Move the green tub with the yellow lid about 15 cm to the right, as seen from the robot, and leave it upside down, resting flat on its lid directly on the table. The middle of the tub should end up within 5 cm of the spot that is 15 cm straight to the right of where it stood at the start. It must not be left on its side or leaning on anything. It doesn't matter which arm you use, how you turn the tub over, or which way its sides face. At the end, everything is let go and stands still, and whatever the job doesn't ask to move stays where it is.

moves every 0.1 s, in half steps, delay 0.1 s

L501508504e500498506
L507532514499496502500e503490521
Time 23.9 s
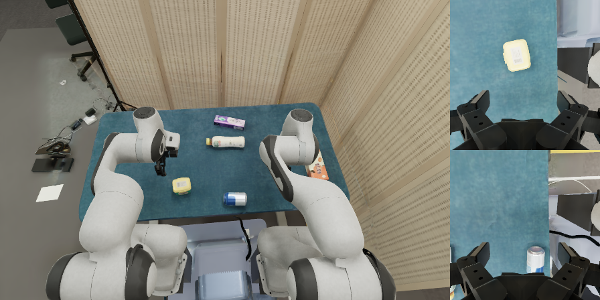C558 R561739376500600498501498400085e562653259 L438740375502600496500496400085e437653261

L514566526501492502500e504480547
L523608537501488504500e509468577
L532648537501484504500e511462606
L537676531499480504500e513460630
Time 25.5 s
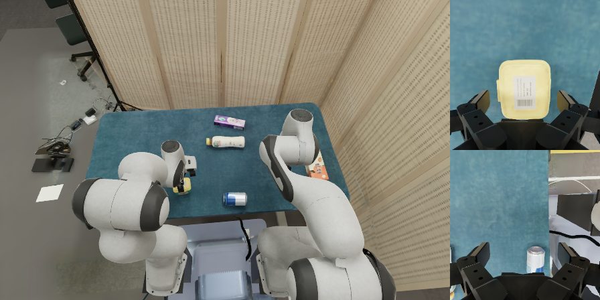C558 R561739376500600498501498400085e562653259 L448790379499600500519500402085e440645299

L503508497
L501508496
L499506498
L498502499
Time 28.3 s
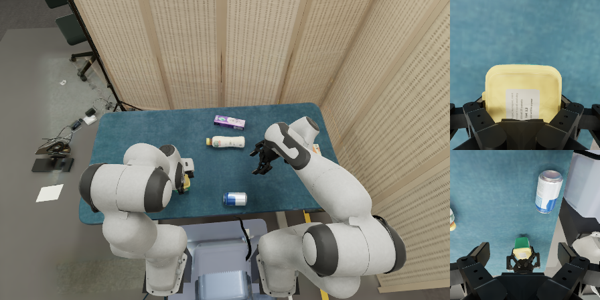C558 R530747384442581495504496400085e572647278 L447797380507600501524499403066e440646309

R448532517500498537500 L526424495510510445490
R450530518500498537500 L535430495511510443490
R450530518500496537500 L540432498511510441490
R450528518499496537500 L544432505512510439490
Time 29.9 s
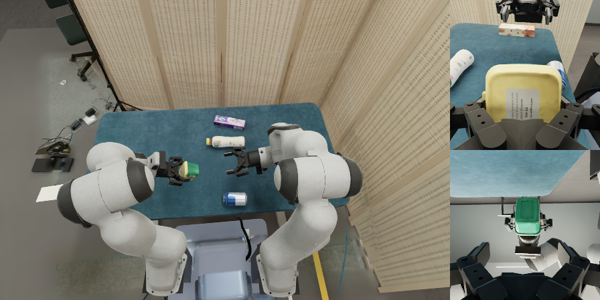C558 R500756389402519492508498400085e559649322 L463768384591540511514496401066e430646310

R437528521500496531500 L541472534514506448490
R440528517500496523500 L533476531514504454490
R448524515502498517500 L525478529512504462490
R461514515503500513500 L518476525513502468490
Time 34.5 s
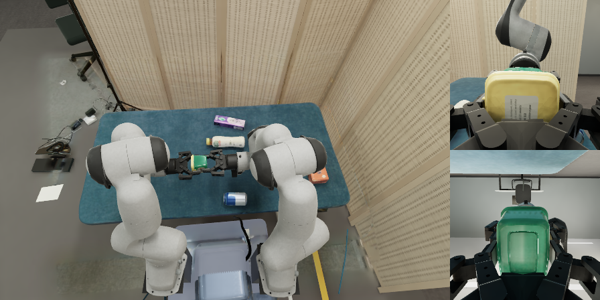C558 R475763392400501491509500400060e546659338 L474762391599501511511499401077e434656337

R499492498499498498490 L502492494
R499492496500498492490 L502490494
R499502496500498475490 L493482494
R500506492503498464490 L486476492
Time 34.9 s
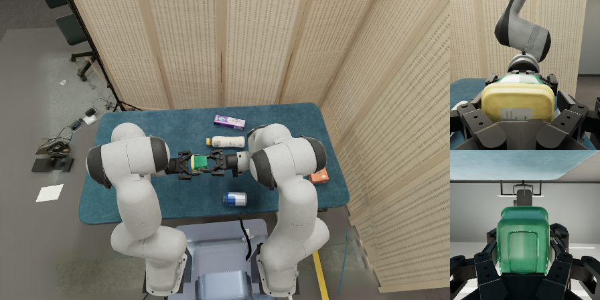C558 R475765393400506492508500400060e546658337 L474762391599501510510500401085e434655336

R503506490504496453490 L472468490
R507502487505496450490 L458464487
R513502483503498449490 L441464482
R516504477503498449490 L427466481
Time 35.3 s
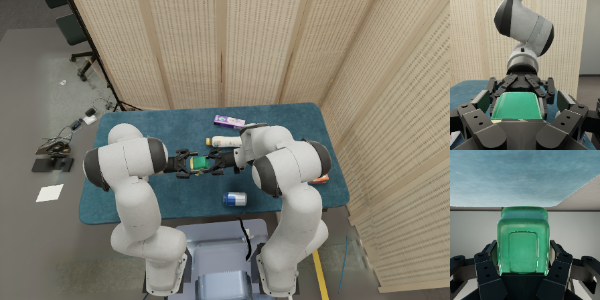C558 R475770395405530492508500400060e547654330 L472758392599500511511501401085e433654334

R520510470503498449490 L414472479
R524514463503498449490 L408476482
R525518459503498449490 L411484485
R526520457504498447490 L417490486498504501500
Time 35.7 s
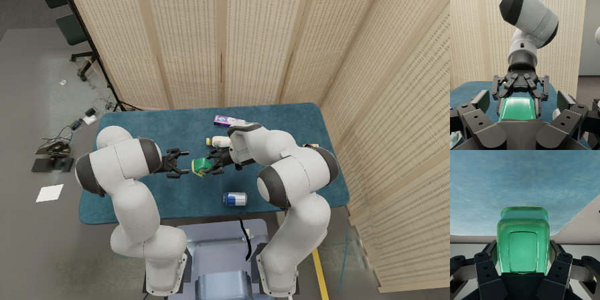C558 R477773394417556494508501400060e548650322 L461754390599500512512501401085e429653331

R528522456502498447490 L431496488498506501500
R529522454502498447490 L443502487495506503500
R529524454502498447490 L457508489495508503500
R529526454504498447490 L468512489493508502500
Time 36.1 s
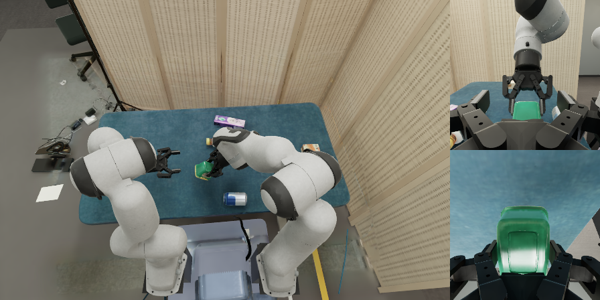C558 R480777391437577495508501400060e549648316 L452752389599500513513502401085e426653330

R529530454504498447490 L477514492494508500500
R527532453502498447490 L482514491494508500500
R526534457502500447490 L484514492493506502500
R525536461502500447490 L484514492495506503500
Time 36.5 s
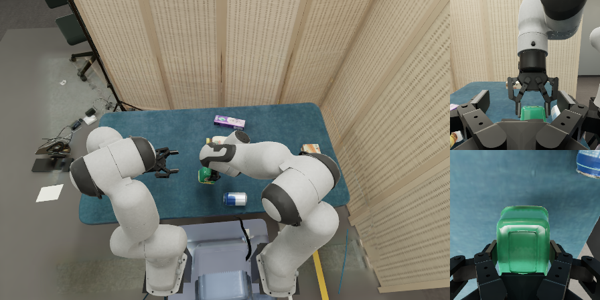C558 R482780388461592497509501400060e548648313 L450752389599499513513502401085e426653331

R523540467502502445490 L484512492495506503500
R520544470502502445490 L485510494496506501500
R517550475502502453490 L491506496
R515554481498502460490 L496504499
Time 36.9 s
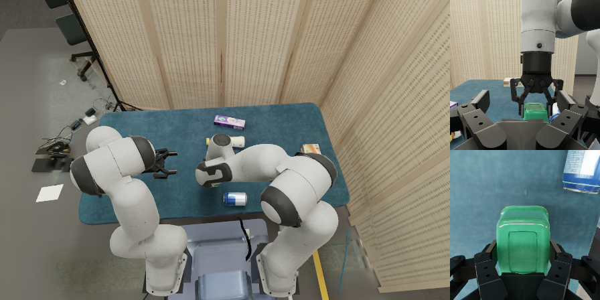C558 R483784384486599502510503401060e547648313 L449753388599500511511500401085e425654332

R515554490495502474490
R518554496492500481490 L504500501
R519542499493500486490 L504498499
R519538499495500488490
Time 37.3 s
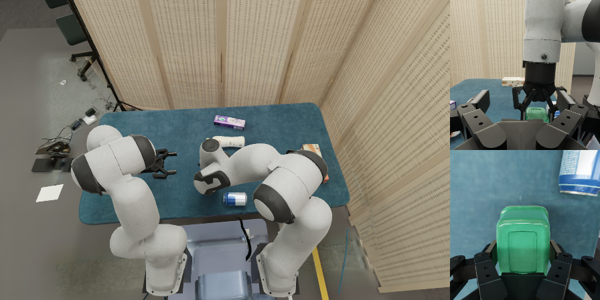C558 R483789383496600502509503400060e543650316 L448754388600500509509499400085e425655333

R516534500496500491490
R517532498496500493490
R515534500498500493490
R515536500498500493490
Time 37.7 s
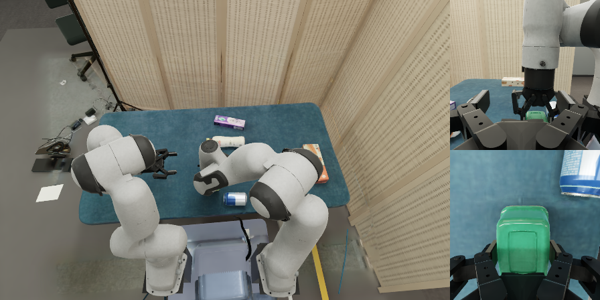C558 R483792383497600502509502400060e540651318 L448754388600500509509499400085e425655333

R515534500498500493490
R515534498497500495490
R513528497497500495490
R513522497497498495490
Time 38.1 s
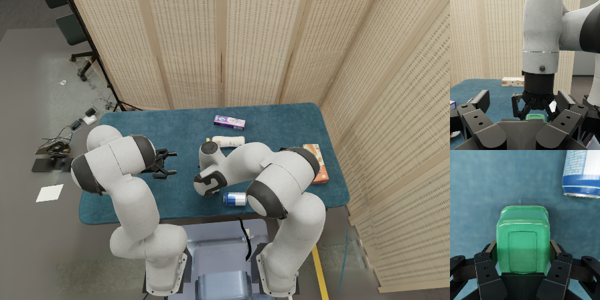C558 R484795383498600502509502400060e539652319 L448754388600500509509499400085e425655333

R513518497495498495490
R513516497495498495490
R513516497495498495490
R514516495495498495490
R514514495495498495490
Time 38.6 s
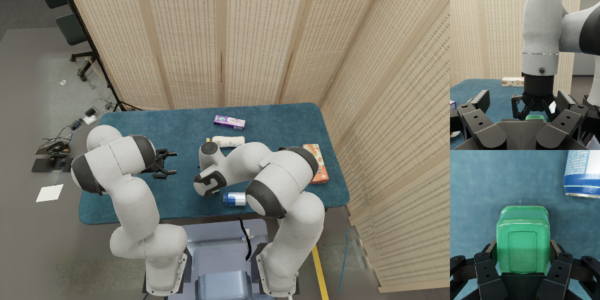C558 R484796383498600502509502400060e538652320 L448754388600500509509499400085e425655333

R511510497
R508504500
R504498499
R502496501
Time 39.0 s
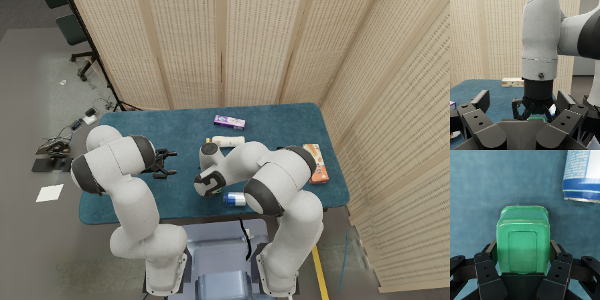C558 R485798383500600500509500400060e537653321 L448753388600500509509500400085e425655333

R501496498
R501496498
hold
hold
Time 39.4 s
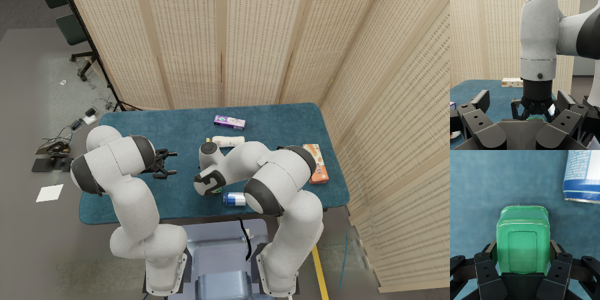C558 R485798383500600500510500400060e537653321 L449753388600500509509500400085e425654333

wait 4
R502498499502502501526
R502496499502502501526
R502496499502502501526
R502498499500502500518
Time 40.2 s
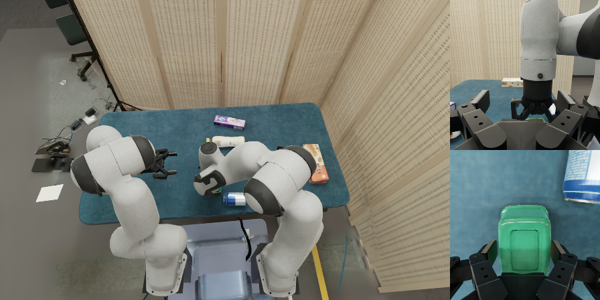C558 R485798383500600500510500401072e537653321 L449753388600500509509500400085e425654333

R503490497500502500509
R503482497
R503458495
R503436495
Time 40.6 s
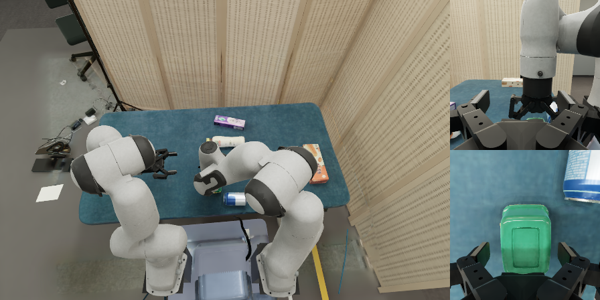C558 R485796383500600500510500401085e539652320 L448753388600500509509500400085e425654333

R503416497
R505404497
R505416497
R502432499
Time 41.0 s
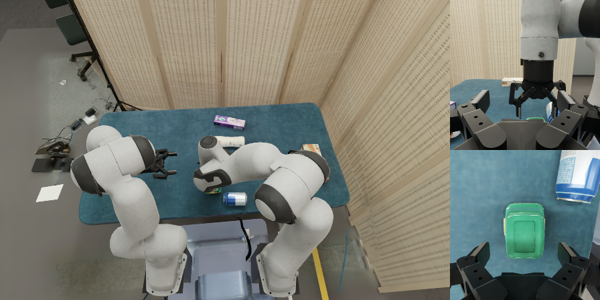C558 R485785383500600500511500401085e544649315 L448753388600500510510500400085e425654333

R502462499
R501484498
hold
R501506498
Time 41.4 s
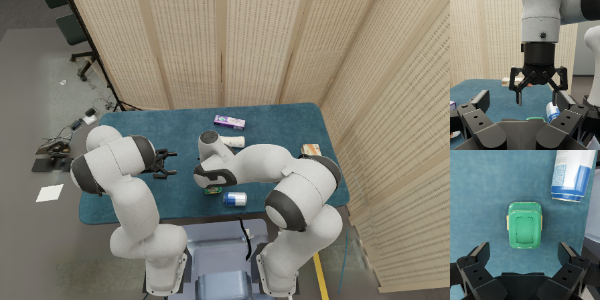C558 R485777383499600501511501401085e549647310 L448753388600500510510500400085e425654333

R500508500
R500508500
R498508499
R498506499
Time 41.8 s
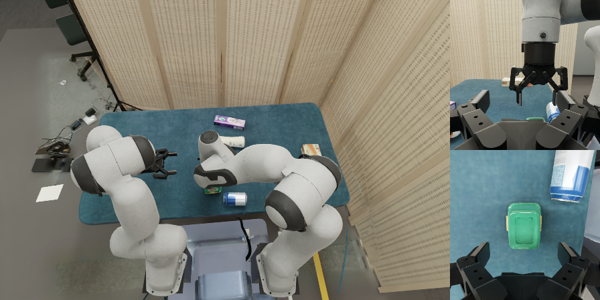C558 R485778382500600500510500400085e549647310 L448753388600500510510500400085e425654333

R498506501
R498506501
R498504501
R496502501
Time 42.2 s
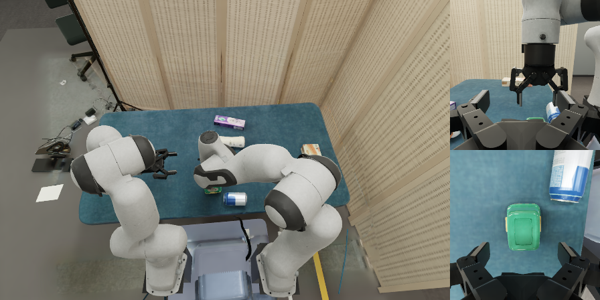C558 R486778382500600500509500400085e549647311 L448753388600500510510500400085e425654333

R495500503
R495498503
R495498505
R497498503
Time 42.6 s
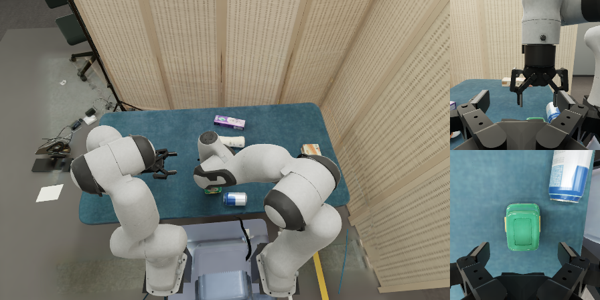C558 R485778382500600500509500400085e549647311 L448753388600500510510500400085e425654333

hold
hold
hold
hold
